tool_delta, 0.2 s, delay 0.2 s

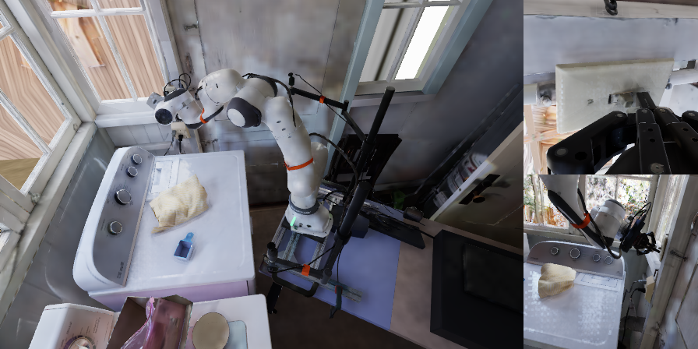R -480 771 1167, -23 38 90, 10 93 -36, 0. Camera 1041, 0 76 65, 100 0 0

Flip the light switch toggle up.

R509484496500502502499
